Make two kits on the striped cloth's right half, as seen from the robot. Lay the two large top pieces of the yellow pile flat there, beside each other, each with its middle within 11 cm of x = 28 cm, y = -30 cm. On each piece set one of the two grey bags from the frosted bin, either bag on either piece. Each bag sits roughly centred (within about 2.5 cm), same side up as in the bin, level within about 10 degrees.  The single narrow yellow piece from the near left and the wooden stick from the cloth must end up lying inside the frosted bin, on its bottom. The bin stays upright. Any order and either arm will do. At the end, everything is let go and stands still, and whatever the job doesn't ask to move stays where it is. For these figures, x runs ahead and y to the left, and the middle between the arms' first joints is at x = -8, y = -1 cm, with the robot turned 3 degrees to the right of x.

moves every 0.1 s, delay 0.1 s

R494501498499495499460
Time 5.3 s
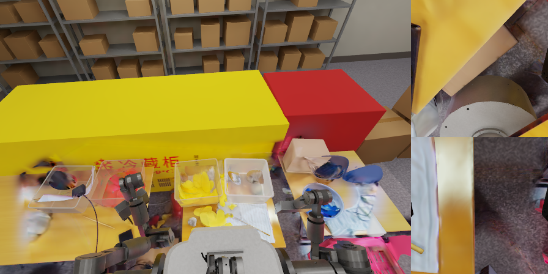C545 R602790381497597523600503504094e621773317 L390786375500600494571504570094e420760335

R489502497498490498460 L502500500
R476504493495480496475 L502499500
R466506489493471495491
R459506488492466494500
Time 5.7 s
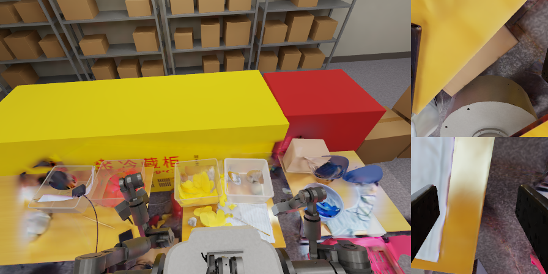C545 R594792378496598517597500525053e619772321 L390786375500600494571504570094e420760335

R456507487492464494500
R457506487492465494500e491491526
R459506488492466494500e489489527
R465507490494471495500
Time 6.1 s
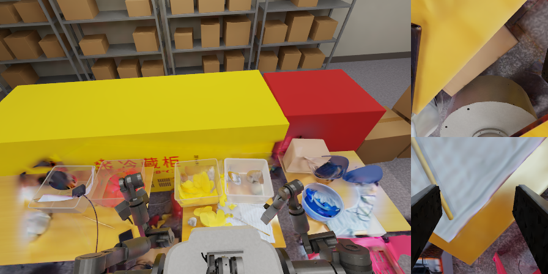C545 R576794372500600503572498570050e614769330 L390786375500600494571504570094e420760335

R470508491495477496500
R478511493497487497500
R483513496499496499500
R490511497
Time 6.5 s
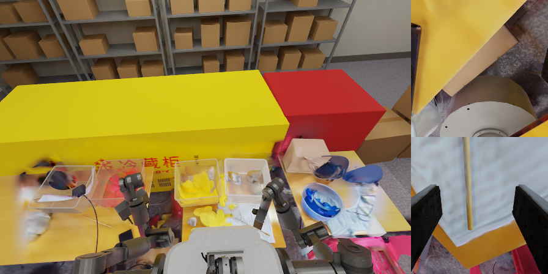C545 R564797368504600497550500587050e608767335 L390786375500600494571504570094e420760335

R495507498e505499500
R499504499e507498502
R501502501
hold
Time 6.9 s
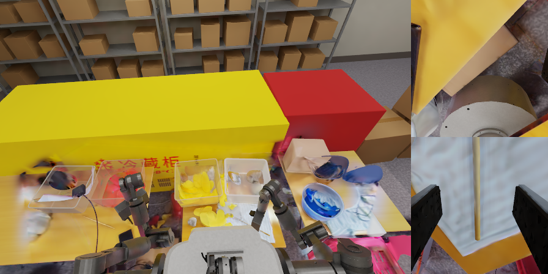C545 R562800367504600497550501587050e608768335 L390786375500600494571504570094e420760335

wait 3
R497507502501499501495
R493514503501499502495
R488524505501499502492
R483532507502499503492
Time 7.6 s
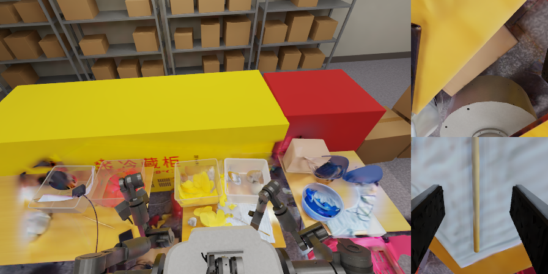C545 R559804369502600498549501587044e608769333 L390786375500600494571504570094e420760335

R489529504502499502492
R497523501500500501492
R499513500500500500493
R500506500
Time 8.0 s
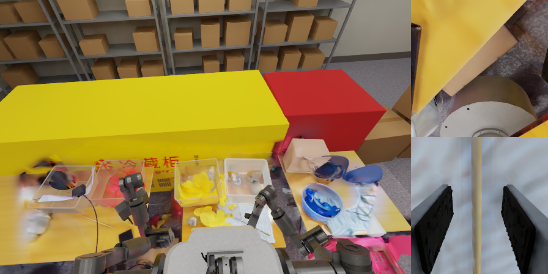C545 R555814370500600499548501588033e609771328 L390786375500600494571504570094e420760335

R501503500500500500492
R501502500500500500495
R500501500500500500492
R500501500500500500492
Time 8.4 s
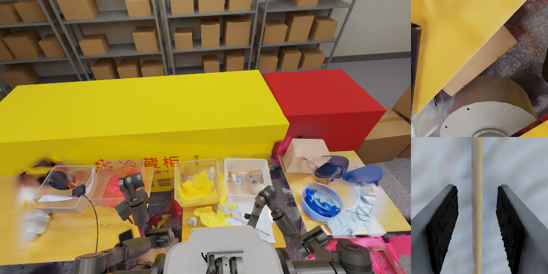C545 R555815370499600500548501588025e609771328 L390786375500600494571504570094e420760335

R500501500500500500492
R502501500500500499492
R502500500500500500492
R501501500500500500493
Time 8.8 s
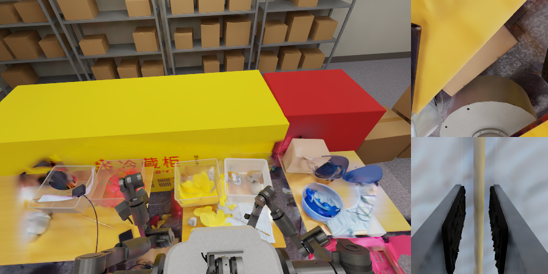C545 R555815370499600499548501588015e609771328 L390786375500600494571504570094e420760335

R501501500500500500494
R501500500500500500495
R501501501500500499495
R501501501500500499495
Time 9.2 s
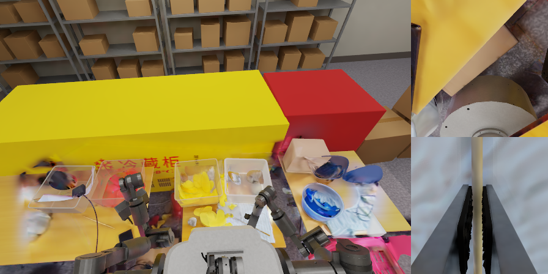C545 R555815370499600499548501588005e609771328 L390786375500600494571504570094e420760335

hold
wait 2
R501492500501500500506
R501484500
R500467504499500500500
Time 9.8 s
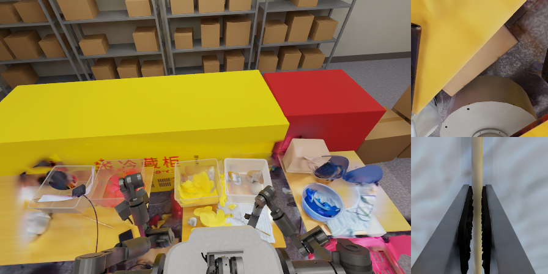C545 R555813370500600500548500588005e608770329 L390786375500600494571504570094e420760335

R500452508
R499443517499498502500
R500441523498497502500
R500444532497497502500
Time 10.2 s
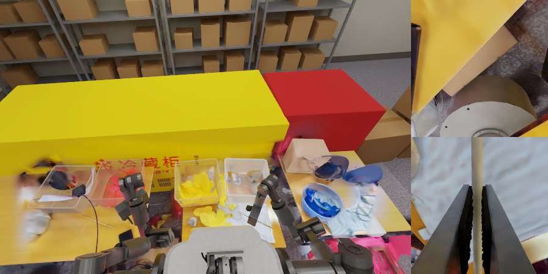C545 R556793374499600497547503588005e604763341 L390786375500600494571504570094e420760335

R499447538497497502500
R499461549497497502500
R499473558497497502500e502456540
R500488562497498502500e501459533
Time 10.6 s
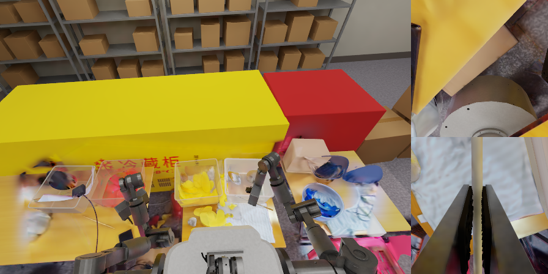C545 R555775392497600491542509590005e599747359 L390786375500600494571504570094e420760335

R500498564498498502500
R500517556498498501500
R500531549498499500500
R500549531
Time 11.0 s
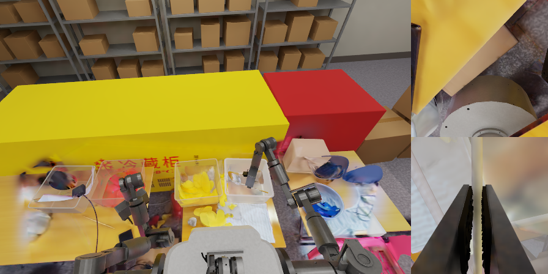C545 R554778417494599487539514591005e598734369 L390786375500600494571504570094e420760335

R500558518e486513492
R500561509e486518488
R499559507
R500546504
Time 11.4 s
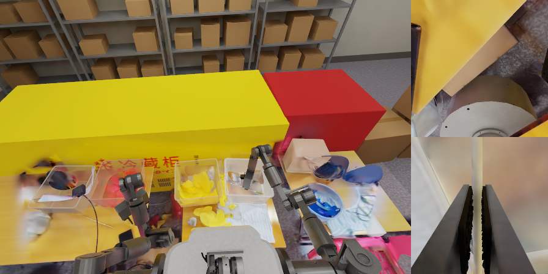C545 R553801425495599487539514591005e593736368 L390786375500600494571504570094e420760335

R500533502
R500519501
R501509500
R501504500500499500517
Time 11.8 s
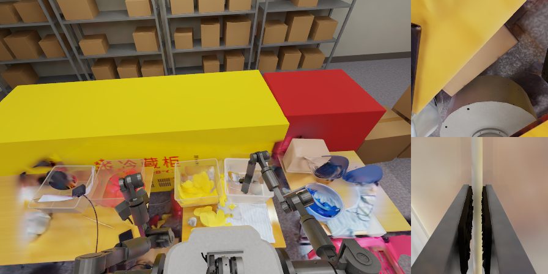C545 R553813426495599487539515591005e590738366 L390786375500600494571504570094e420760335

R500501500500499500517e495503497
R500500500500500500506e495503497
hold
hold
